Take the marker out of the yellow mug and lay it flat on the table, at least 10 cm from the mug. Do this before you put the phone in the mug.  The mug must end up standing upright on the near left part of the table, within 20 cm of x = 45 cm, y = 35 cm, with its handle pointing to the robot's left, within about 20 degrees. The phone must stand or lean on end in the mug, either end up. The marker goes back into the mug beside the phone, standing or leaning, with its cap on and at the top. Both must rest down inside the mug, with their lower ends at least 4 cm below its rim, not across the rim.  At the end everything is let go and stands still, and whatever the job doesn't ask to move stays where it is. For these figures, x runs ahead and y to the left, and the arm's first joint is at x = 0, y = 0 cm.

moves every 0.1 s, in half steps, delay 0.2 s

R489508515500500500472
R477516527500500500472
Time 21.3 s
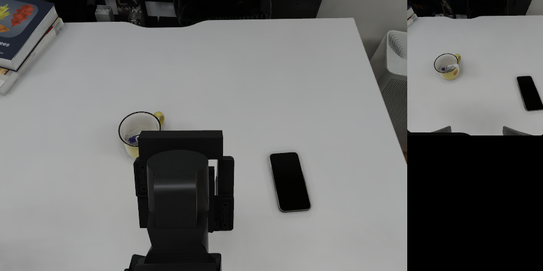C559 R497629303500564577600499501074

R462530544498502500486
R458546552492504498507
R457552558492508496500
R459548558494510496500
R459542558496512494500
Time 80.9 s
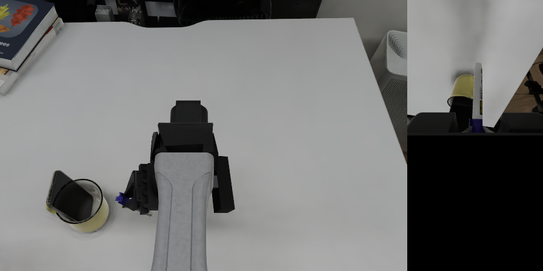C559 R468649308456589506509511401013

R486418539488524549490
R480422537488522547490
R476430537490522544490
R461454524491510532490
R453476516495502520490
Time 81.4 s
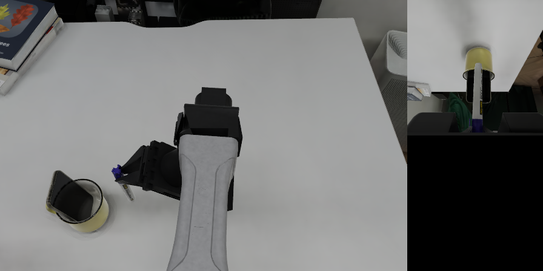C559 R467637315433574508491502400013

R446492510498494510490
R442500505498488504490
R454496502498490502490
R462496504500492502490
R466494504502492502490
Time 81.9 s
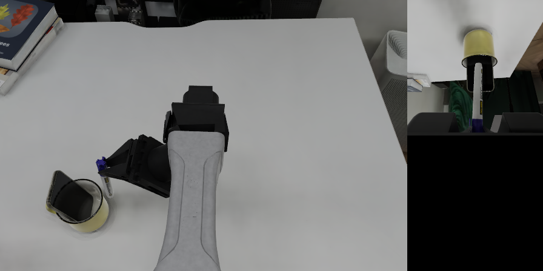C559 R459636317426567505492498400013

R466494504502492502490
R466494504504492502490
R470492503504494500490
R472490505504494500490
R472492505504494500490
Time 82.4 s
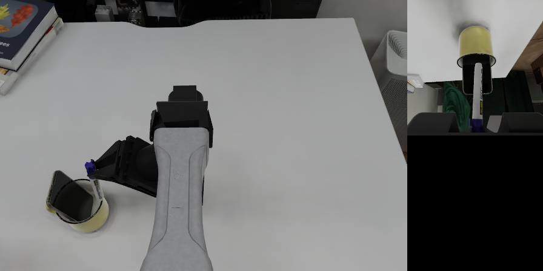C559 R454638317426567500496496400013

R472494505504494500490
R474494503502494500490
R480492505
R484490505
R488488505
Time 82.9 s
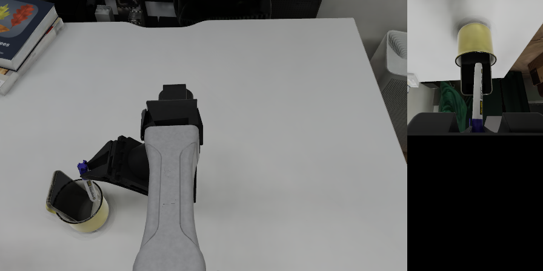C559 R451639317426567498500496400013

R488488503
R488488503
R488488503
R490490502
R494494500
hold
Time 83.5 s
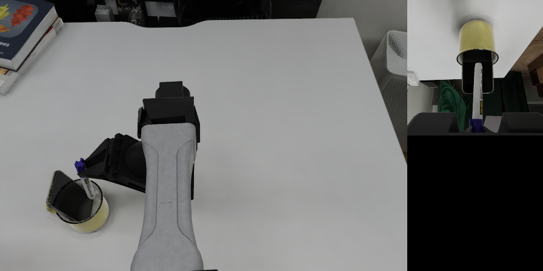C559 R450638317426567499500498400013

hold
hold
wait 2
R496512498
R494526496
R492538494
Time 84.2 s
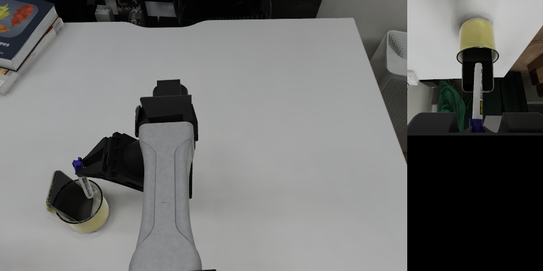C559 R450638317426567498501498400013

R493546486
R495546488498498500490
R495548488
R496556490
R493562488
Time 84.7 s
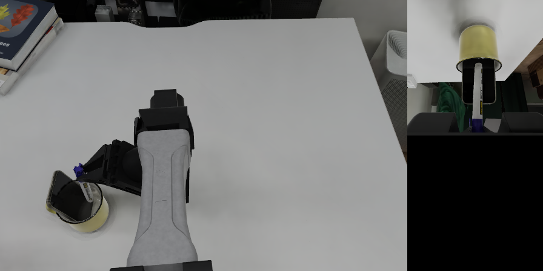C559 R448645318425567499501499400013

R495548486
R495546488494500500490
R498546490
R498548490
R497542488494500500490
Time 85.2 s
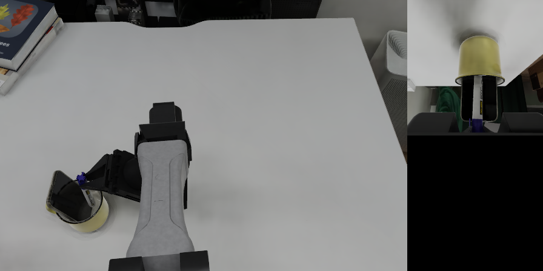C559 R447653317425566499502501400013

R497536488494500500490
R497532488
R500532490
R500528490
R500530490
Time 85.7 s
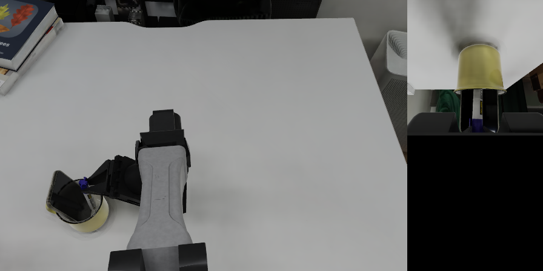C559 R446658317425566499502500400013

R499530488
R499530488
R499524488
R499520488
R499516488
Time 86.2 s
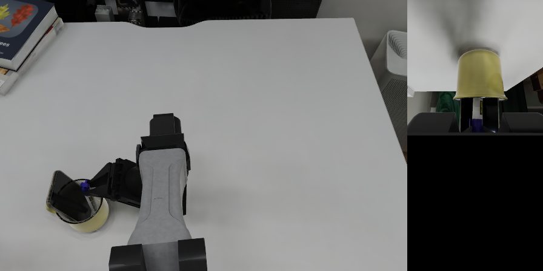C559 R446661317425566499501500400013

R499516488
R502514490
R502514490
R500510492
R500506496
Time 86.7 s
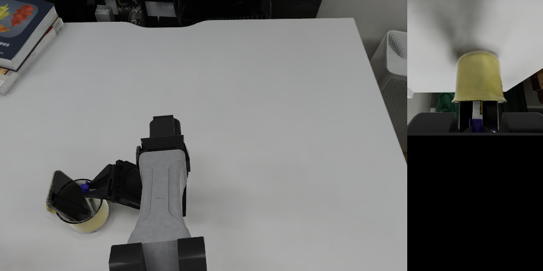C559 R446662317425567498501499400013

hold
hold
R500500498500500500528
R500500500500500500528
R500498500500500500525
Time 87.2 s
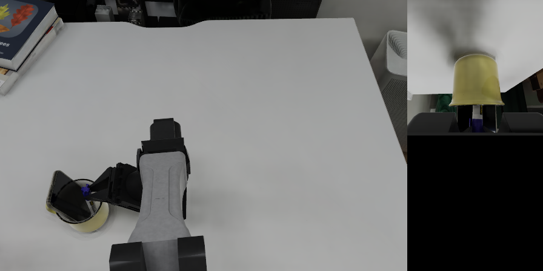C559 R446663316425567498501498400014

hold
hold
hold
hold
hold
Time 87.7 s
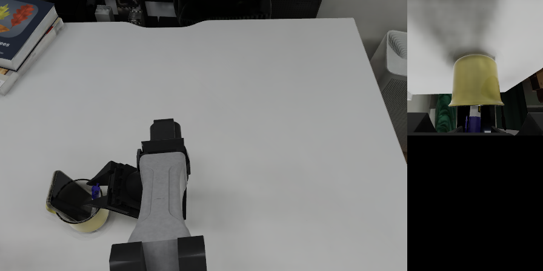C559 R446663316425566498501498400041

R508480500
R516462501
R526434505
R535412514512500501500
R543402518516500501500
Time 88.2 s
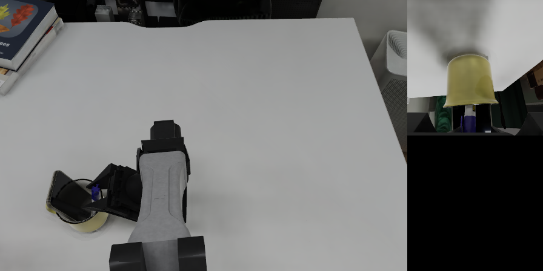C559 R446662314426567493502492400041

R547396518518500501500
R539406514520500501500
R531418513520498501500
R522440507516498501500
R514454507518498499500
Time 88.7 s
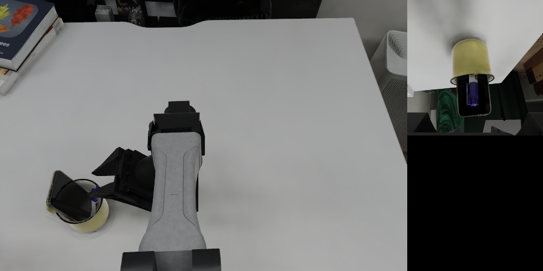C559 R453649316425566493501491400041

R512468505514500499500
R512472503512500499500
R512472503512500499500
R512472503512500499500
R510472504510502500500
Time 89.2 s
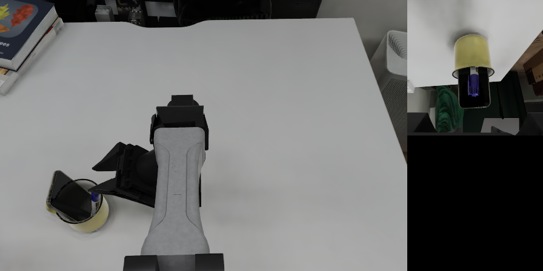C559 R453646316425566494502494400041

R506476502508500500500
R502482500
R500492500
hold
hold
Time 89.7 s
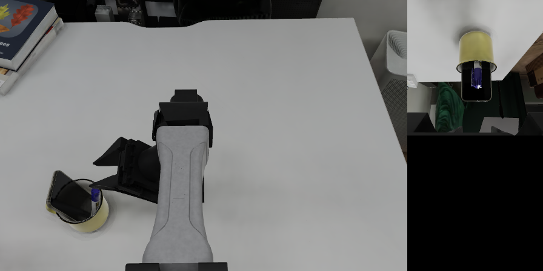C559 R455642317425566498502499400041

hold
hold
hold
hold
hold
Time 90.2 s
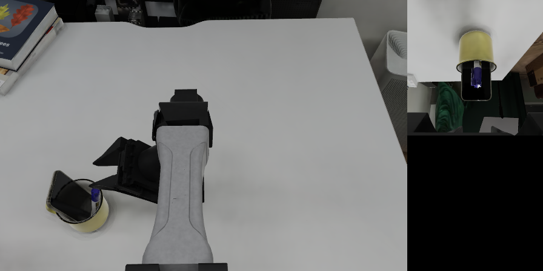C559 R455642317425566497502499400041

hold
hold
hold
hold
hold
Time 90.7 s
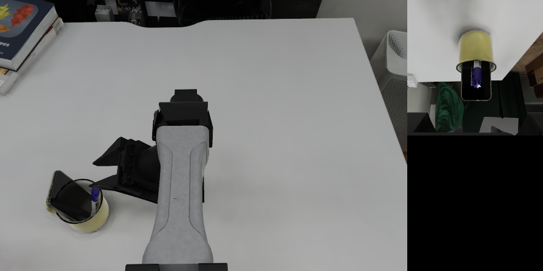C559 R455642317425566497502499400041

hold
